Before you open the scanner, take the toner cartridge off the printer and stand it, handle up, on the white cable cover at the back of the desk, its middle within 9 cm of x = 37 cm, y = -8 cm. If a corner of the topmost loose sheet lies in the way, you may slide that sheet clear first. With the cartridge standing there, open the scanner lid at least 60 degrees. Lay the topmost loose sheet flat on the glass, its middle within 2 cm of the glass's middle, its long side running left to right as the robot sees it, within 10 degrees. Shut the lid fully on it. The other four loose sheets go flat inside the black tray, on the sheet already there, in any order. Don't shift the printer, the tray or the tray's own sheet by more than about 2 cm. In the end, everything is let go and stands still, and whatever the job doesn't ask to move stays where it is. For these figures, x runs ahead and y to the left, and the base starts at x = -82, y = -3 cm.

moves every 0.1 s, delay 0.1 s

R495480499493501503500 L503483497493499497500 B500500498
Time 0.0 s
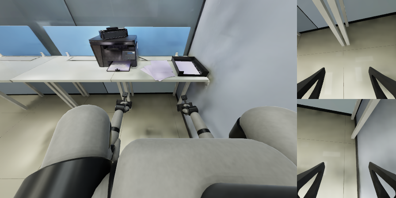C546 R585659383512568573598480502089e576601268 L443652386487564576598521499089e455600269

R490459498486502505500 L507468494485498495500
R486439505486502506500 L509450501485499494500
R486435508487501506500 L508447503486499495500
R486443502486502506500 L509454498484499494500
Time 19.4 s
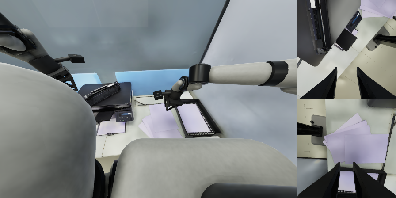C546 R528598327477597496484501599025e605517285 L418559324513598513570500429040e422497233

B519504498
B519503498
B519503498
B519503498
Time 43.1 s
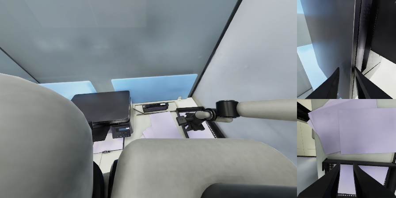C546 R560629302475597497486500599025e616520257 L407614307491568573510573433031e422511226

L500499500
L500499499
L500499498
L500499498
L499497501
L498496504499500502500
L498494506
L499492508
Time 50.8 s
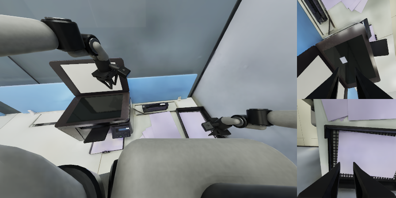C546 R597637298481598497486500599025e617518247 L457572334500600505470505405031e422506248

L530522487494509500500
L518515491496505501500
L520513494498507501500
L524517494500509500500
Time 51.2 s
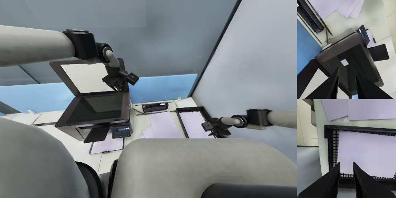C546 R598637298481598497486500599025e617518247 L466577331500600500461500408031e422509253

L531523490499511499500
L521515493499507499500
L520513496500507500500
L524517496501510500500
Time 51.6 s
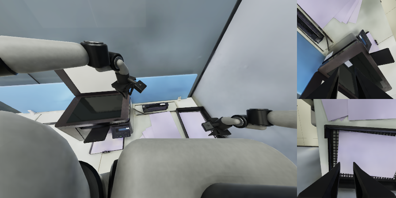C546 R598637298481598497486500599025e617518247 L475584328499600499451499413031e422511258

L533524491499512499500
L521515493499507499500
L520514495500508499500e507501513
L524518495501510500500e509503517
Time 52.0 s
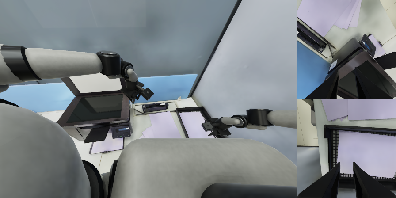C546 R598637298481598497486500599025e617518247 L485591326500600498440498420031e424514264

L532520494501512500500
L521511497501507499500
L519515495500507499500
L523519495500509500500
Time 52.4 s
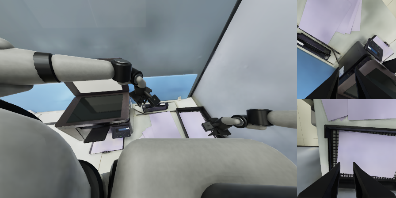C546 R598637298481598497486500599025e617518247 L494597324500600500430499429031e427516271

L531524491499512500500
L519515495500507499500
L515518496500507499500
L516525497500509500500
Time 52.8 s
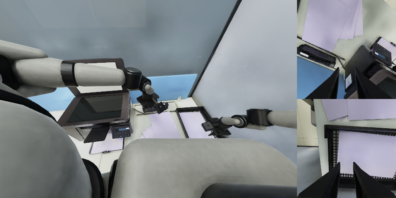C546 R598637298481598497486500599025e617518247 L503604322500600500422499438031e430521279

L522533492499512500500
L516520494499508499500
L510521497500506499500
L507529499500507500500
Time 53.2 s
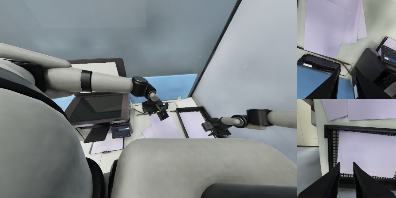C546 R598637298481598497486500599025e617518246 L509614321499600499414499448031e434527285

L509538495499508500500
L508523494499505499500
L506522496500505499500
L504529499500507499500
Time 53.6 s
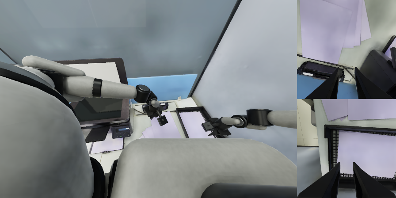C546 R598637298481598497486500599025e617518246 L511625320499600499410499456031e436534289

L504539496499508500500
L504525495499505500500
L506522496500506499500
L505529499500508499500
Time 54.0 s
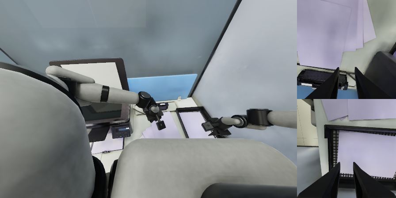C546 R598637298481598497486500599025e617518247 L512637320499600499407499464031e439541292

L503536496499507500500
L502525494499505500500
L505518496500505499500
L504517499500504499500
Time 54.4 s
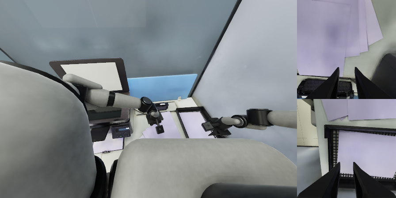C546 R598637298481598497486500599025e617518246 L513647319499600499404499472031e442547294

L502518498499503499500
L502515496499504499500
L502512497500503500500
L501510497
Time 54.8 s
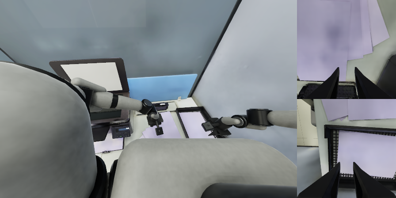C546 R598637298481598497486500599025e617518246 L514653319499600499403499477031e445550295

L502509497500502500500
L501508498
L501508498500502499500
L501508498
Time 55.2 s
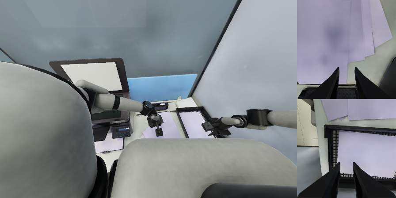C546 R598637298481598497486500599025e617518246 L515656319499600499402499479031e446553295

L500506498
L500503497
L500501498
hold
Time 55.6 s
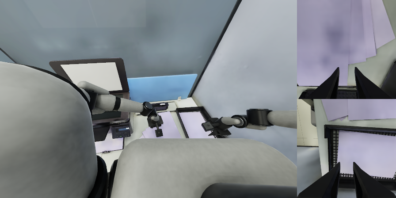C546 R598637298481598497486500599025e617518246 L515658319499600499402499479031e446554295

L500501498
hold
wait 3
L500503500500501500500
L500505501
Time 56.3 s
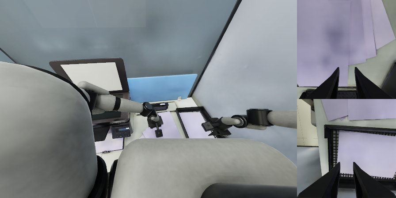C546 R598637298481598497486500599025e617518246 L515659319500600499402500480031e446554295

L500506500
L500506500
L500506501
L500506501
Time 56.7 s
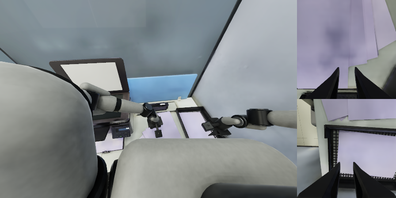C546 R598637298481598497486500599025e617518246 L514661319500600499402500480031e447555295

L501505501
L501506501
L501505501
L501505501500501500500
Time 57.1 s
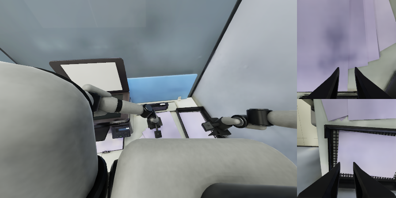C546 R598637298481598497486500599025e617518246 L514664319499600499402499481031e448557295

L501505502
L501505502
L501505502
L501505502
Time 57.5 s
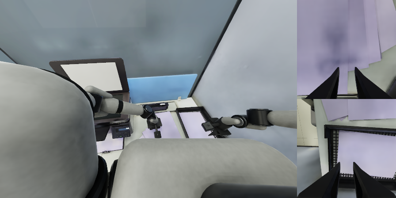C546 R598637298481598497486500599025e617518246 L514667319499600499402499482031e449559295

L501505501
L501505502
L502505502
L502505503
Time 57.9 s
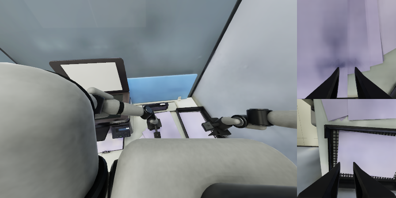C546 R598637298481598497486500599025e617518246 L513669319499600499402499482031e450560295

L502504503501501499500
L501505503
L501505503
L501505501
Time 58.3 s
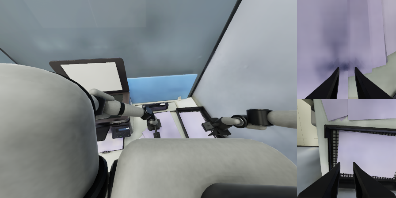C546 R598637298481598497486500599025e617518246 L513672320499600500401499483031e451562295

L502504502
L502504502
L502503503
L502502503
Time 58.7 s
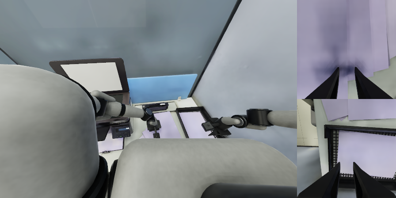C546 R598637298481598497486500599025e617518246 L513674320499600499401499483031e452564295

L502502502
L502503502
L502503502
L500500500
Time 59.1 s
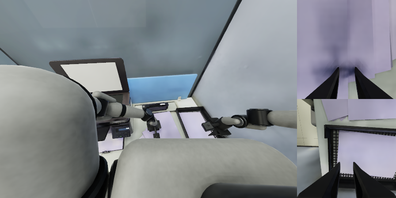C546 R598637298481598497486500599025e617518246 L513676320499600500401499483031e452564295

L500500500
L500499500
L500498500
L500497500
L500497500
L499498501
